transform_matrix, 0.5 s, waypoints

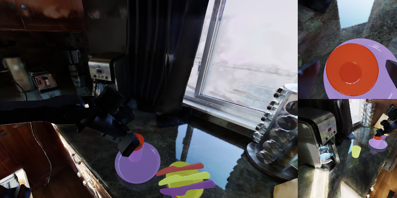R 365 -118 128, 64 -18 -75, -28 -96 -1, 85. Camera 139 -385 478, 68 57 -47, 65 -76 2
matrix: 0.716 -0.281 0.638 0.365 -0.219 -0.959 -0.177 -0.118 0.662 -0.013 -0.749 0.128; gripper: 0.085

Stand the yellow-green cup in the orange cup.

matrix: 0.758 0.117 0.641 0.410 0.087 -0.993 0.078 0.044 0.646 -0.003 -0.763 0.126; gripper: 0.086
